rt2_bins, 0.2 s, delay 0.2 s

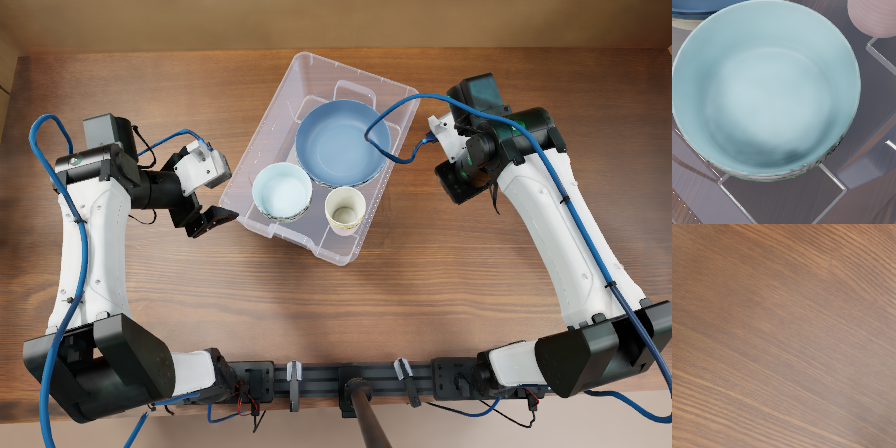R 320 -189 207, 21 -8 -97, 43 -88 17, 40. L 311 220 198, 26 -62 -74, -92 -40 2, 90. Camera 28 29 898, 30 0 -95, -2 -100 0

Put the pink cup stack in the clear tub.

0 128 128 128 128 128 128 150 128 134 129 128 128 134 21
